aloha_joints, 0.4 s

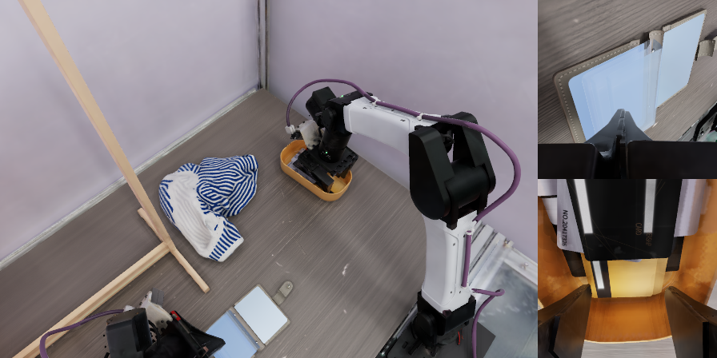R joints -20 119 90 -54 0 -19, 359 -441 29, 10 -2 -100, 0 -100 2, 58. L joints -31 110 63 -14 32 -37, 286 7 31, 7 -67 -74, -7 -75 66, 0. Camera 148 6 759, 38 -39 -84, -71 -70 0
[-0.534, 1.926, 1.107, -0.247, 0.564, -0.643, 0.00, -0.341, 2.085, 1.563, -0.947, -0.006, -0.340, 0.67]

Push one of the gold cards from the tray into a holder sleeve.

[-0.535, 1.927, 1.100, -0.266, 0.537, -0.639, 0.00, -0.327, 2.109, 1.544, -0.919, 0.013, -0.319, 0.66]
